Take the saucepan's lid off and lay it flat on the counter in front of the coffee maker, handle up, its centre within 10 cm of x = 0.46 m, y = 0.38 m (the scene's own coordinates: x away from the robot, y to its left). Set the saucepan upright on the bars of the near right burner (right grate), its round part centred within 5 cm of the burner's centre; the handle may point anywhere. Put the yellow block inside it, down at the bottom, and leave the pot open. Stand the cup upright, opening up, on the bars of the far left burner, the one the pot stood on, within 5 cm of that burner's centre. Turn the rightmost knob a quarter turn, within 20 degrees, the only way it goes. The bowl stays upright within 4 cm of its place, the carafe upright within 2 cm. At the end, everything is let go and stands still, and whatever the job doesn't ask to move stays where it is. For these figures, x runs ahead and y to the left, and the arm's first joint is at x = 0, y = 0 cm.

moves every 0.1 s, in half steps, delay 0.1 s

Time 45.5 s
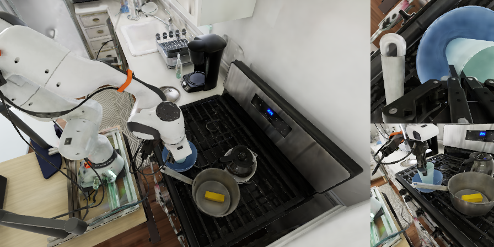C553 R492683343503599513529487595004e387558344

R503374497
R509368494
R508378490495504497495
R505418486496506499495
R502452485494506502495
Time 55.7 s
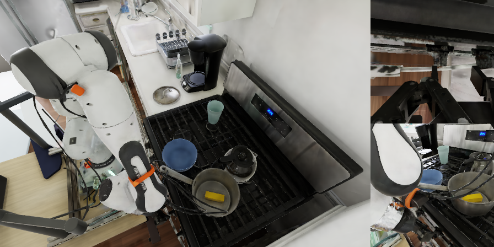C553 R481720290548588496543473414048e436563341

R532534384440480501500e626576540
R524520424464484503500
R521510455480490503500
R521500470487492499500
R521496476491494498500
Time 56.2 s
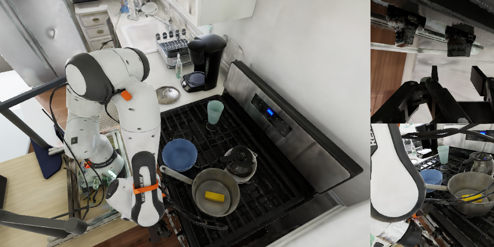C553 R483726276548585477550452428048e454572346

R519496478491496498500
R514498482493496498500
R510500489
R503504495
hold
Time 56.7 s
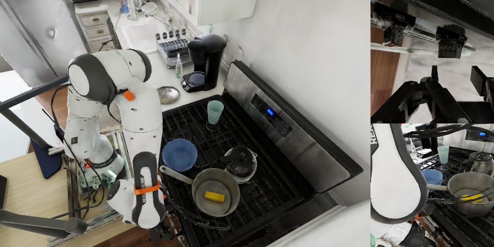C553 R486725273550583475551449431048e455573346

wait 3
R501498504
R501498504
R501498504
R501498504
R501498504
hold
R512512497
R520526491
R529544484
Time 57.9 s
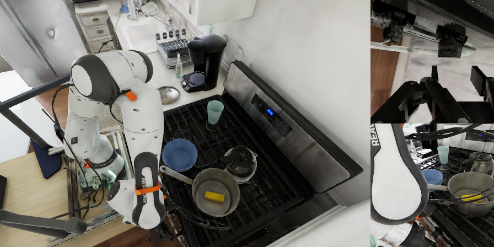C553 R486726273550583475551448431048e457575347

R531560477
R526566473
R520568472503504505500
R510554477503504505500
R504540483503506503500
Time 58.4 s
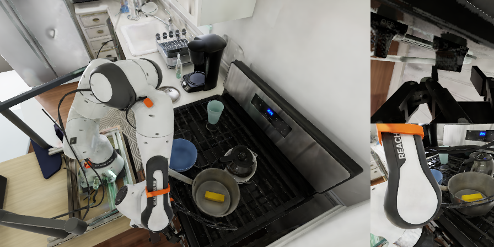C553 R492732271551582475552448432048e464581347

R498526492
R492518502
R489510515
R484506525
R480502536
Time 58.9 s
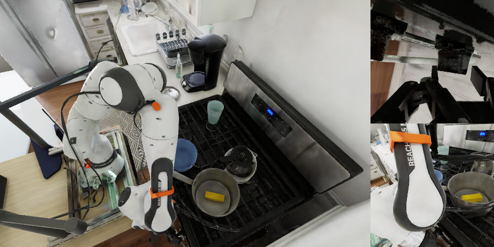C553 R492735270550583474551448432048e467584348

R477498545
R480496549
R480494549
R477498554
R474502558504496501500
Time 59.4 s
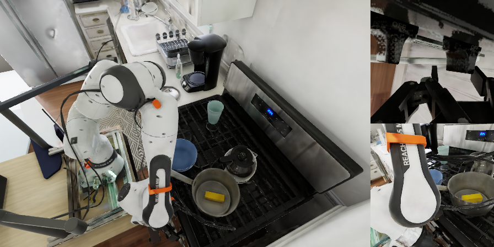C553 R491735273550582473549447430048e467584350

R472506561505494503500
R472508561505494503500
R476510558505494503500
R479512553505494503500
R483512546505492503500
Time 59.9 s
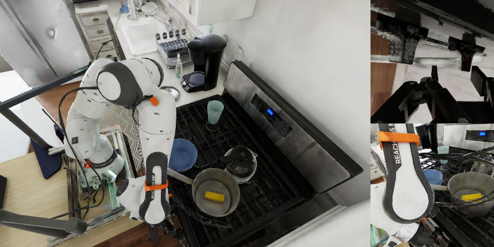C553 R489734276550582472548447430048e465582351

R488510540505492503500
R491508535505494503500
R492508533504494501500
R495506528504494501500
R499504521504496499500
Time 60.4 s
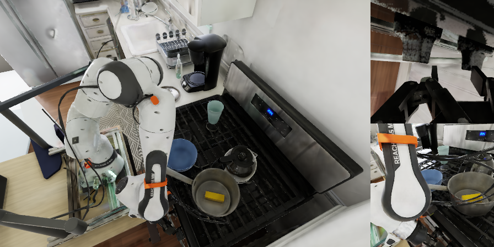C553 R487735280549583473550448431048e465582352

R502498508
R504494493
R503492487
R500492485
R500494484
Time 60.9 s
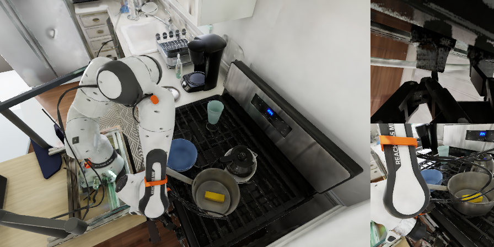C553 R487736284550583476552449431048e464582352

R498494484
R498496486
R499498490
R500498494
hold
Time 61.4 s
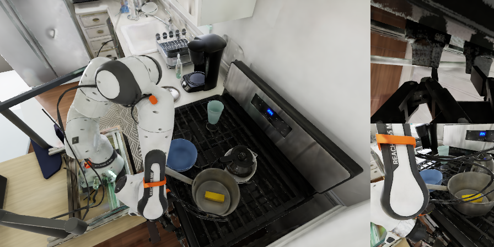C553 R487735282550583475551449431048e464581352

hold
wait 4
R488484503
R477466508
R460440506501500502506
R449418509502500499506
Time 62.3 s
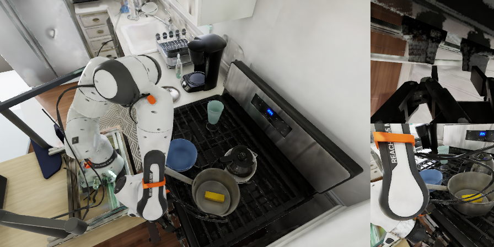C553 R486734281549583475551449431049e462579351

R450412513501500498510
R455416518503500495505
R471440524505500495505
R485464529505500497500
R497484528505498497500
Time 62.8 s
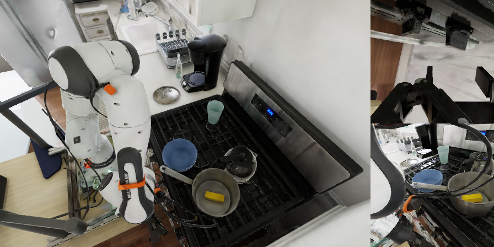C553 R478721278549583473551448431060e447567346

R500496525
R499502519
R498504515
R497502511
R498500507
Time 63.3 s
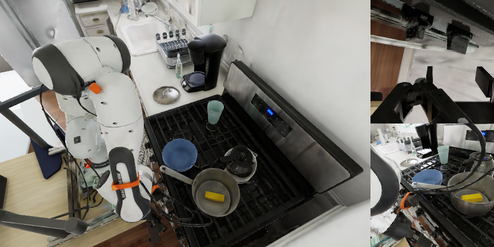C553 R478720281550583475551448431060e442565344

hold
hold
hold
hold
hold
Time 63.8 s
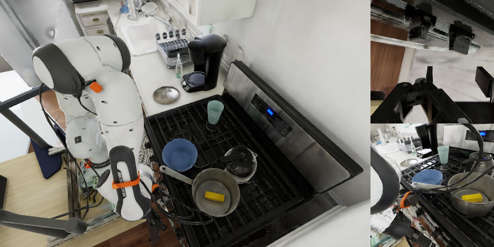C553 R477720281550583475552449431060e442565345

hold
hold
hold
hold
hold
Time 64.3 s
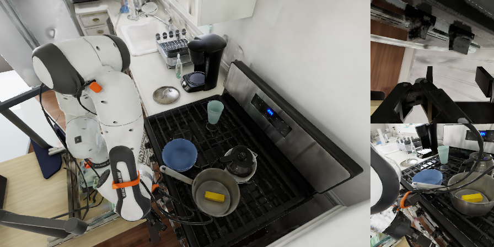C553 R477719281550583475551449431060e442564345

hold
hold
hold
hold
hold
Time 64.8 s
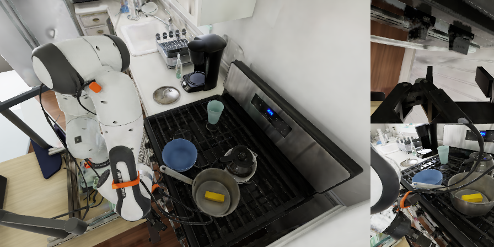C553 R477719281550583475551449431060e441564345

done
